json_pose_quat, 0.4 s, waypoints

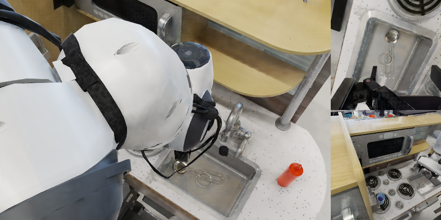R 563 -123 114, 4 -1 -100, 92 39 3, 80. Camera 222 -305 911, 41 30 -86, 59 -81 0
{"arm": {"position": [0.563, -0.123, 0.114], "rotation": [0.018, 0.553, 0.833, 0.008], "gripper": 0.080}}

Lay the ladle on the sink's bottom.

{"arm": {"position": [0.539, -0.119, 0.129], "rotation": [-0.002, 0.556, 0.831, 0.000]}}
